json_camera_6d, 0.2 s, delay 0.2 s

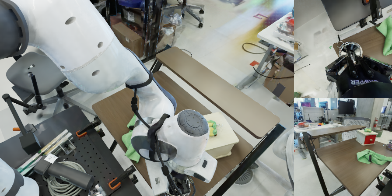R 96 279 707, 0 67 75, -25 -72 64, 17. Camera 806, 0 -66 -75
{"arm": {"position": [0.096, 0.279, 0.707], "rotation": [-0.968, 0.185, -0.171, -0.252, -0.723, 0.643], "gripper": 0.017}}

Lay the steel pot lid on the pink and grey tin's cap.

{"arm": {"position": [0.103, 0.285, 0.712], "rotation": [-0.968, 0.185, -0.172, -0.253, -0.720, 0.647], "gripper": 0.000}}
